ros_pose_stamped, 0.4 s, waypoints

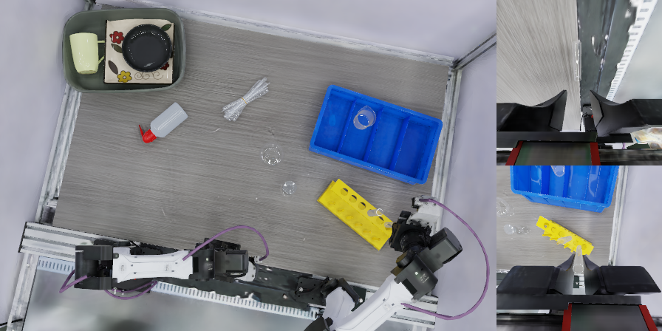R 222 -411 225, 62 4 -78, 2 -100 -4, 15. L 50 53 81, 0 -17 -99, -100 2 0, 48. Camera 147 -22 1526, 12 1 -99, 18 -98 1
right_pose: {position: {x: 0.2219, y: -0.4112, z: 0.2249}, orientation: {x: -0.944, y: 0.000, z: -0.330, w: 0.023}}
right_gripper: {position: 0.0152}
left_pose: {position: {x: 0.0499, y: 0.0532, z: 0.0807}, orientation: {x: 0.699, y: -0.710, z: 0.059, w: 0.059}}
left_gripper: {position: 0.0479}

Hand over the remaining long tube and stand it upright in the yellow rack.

right_pose: {position: {x: 0.2181, y: -0.4220, z: 0.2159}, orientation: {x: -0.946, y: 0.001, z: -0.324, w: -0.003}}
right_gripper: {position: 0.0000}
left_pose: {position: {x: 0.0499, y: 0.0531, z: 0.0808}, orientation: {x: 0.699, y: -0.710, z: 0.059, w: 0.059}}
left_gripper: {position: 0.0480}
